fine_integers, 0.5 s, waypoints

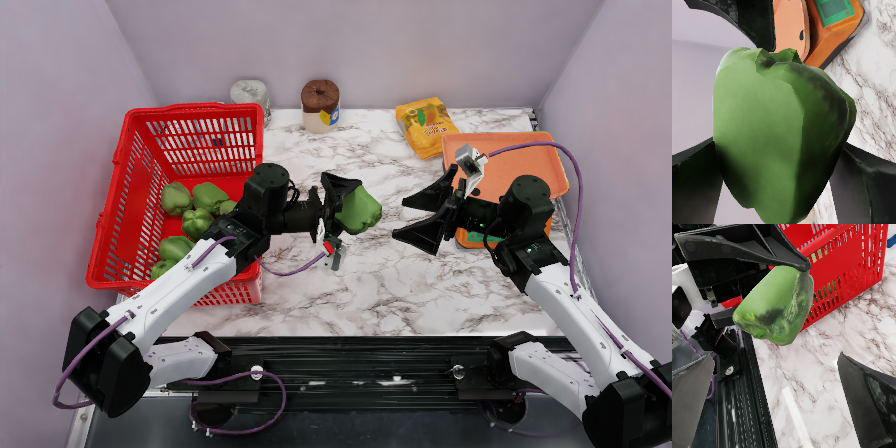R 228 -83 307, 31 95 0, 86 -28 -41, 104. L 261 12 286, 18 -95 -25, -40 16 -90, 74. Camera -159 45 959, 49 0 -87, 0 -100 0
22771,-8255,30745,-15518,-6814,-11251,10400,26141,1189,28635,6637,-23039,18472,7411

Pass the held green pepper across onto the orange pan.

22868,-8124,31329,-15385,-6833,-11439,10400,26110,848,30091,6087,-22855,19055,3539
